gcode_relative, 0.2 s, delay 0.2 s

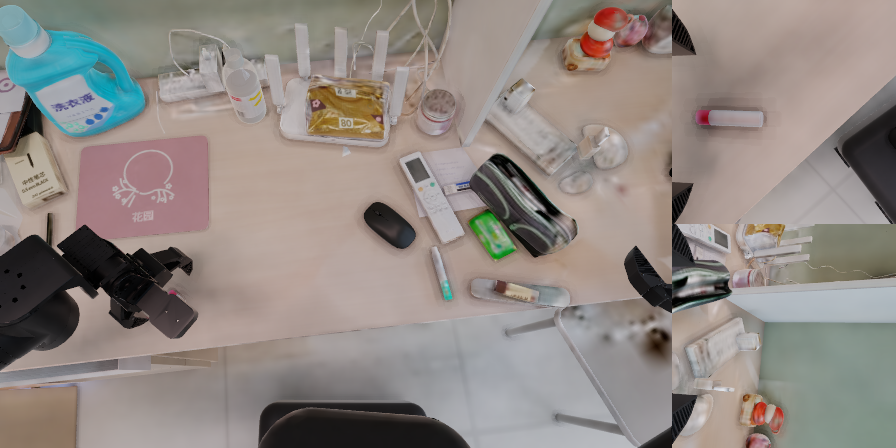R 368 -451 214, 91 33 -26, 34 -94 -1, 94. L 299 319 53, -1 0 -100, -79 61 0, 94. Camera 167 11 849, 32 1 -95, 1 -100 -1

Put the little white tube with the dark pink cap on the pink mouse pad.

T2 G91 G1 X-4.4 Y-5.1 Z-4.8 A0.0 B0.0 C-0.3 S48.5
